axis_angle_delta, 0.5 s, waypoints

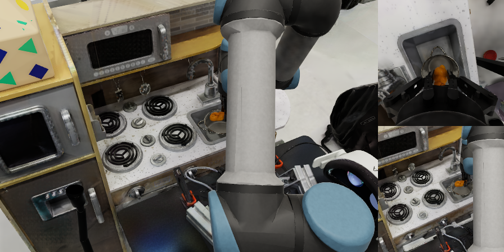R 623 -161 34, 0 1 -100, -97 26 0, 34. Camera -175 344 923, 64 -29 -71, -41 -91 0

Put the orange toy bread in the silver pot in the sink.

position: 0.2 -0.1 -6.0; rotation: -0.94 -0.34 0.01 0.7; gripper: 0.0
